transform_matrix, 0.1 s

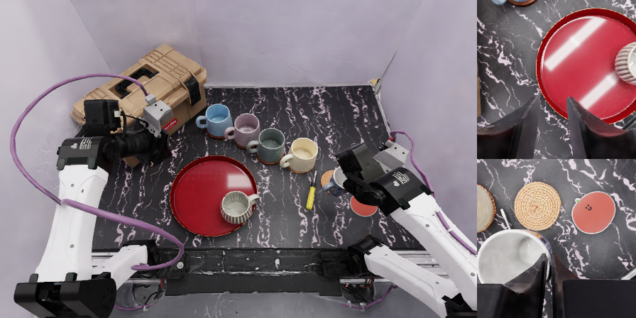R 191 -295 178, 59 -40 -71, -65 -76 -11, 6. L 259 237 261, 57 -51 -65, -67 -74 0, 27. Camera -126 22 852, 51 2 -86, 0 -100 -3
right matrix: 0.490 -0.646 0.586 0.191 -0.521 -0.756 -0.397 -0.295 0.699 -0.111 -0.707 0.178; gripper: 0.006
left matrix: 0.478 -0.670 0.567 0.259 -0.436 -0.742 -0.509 0.237 0.762 -0.004 -0.647 0.261; gripper: 0.027

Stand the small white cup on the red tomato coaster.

right matrix: 0.450 -0.736 0.506 0.178 -0.547 -0.675 -0.495 -0.342 0.706 -0.055 -0.706 0.157; gripper: 0.000
left matrix: 0.477 -0.671 0.568 0.259 -0.436 -0.742 -0.509 0.236 0.763 -0.005 -0.647 0.262
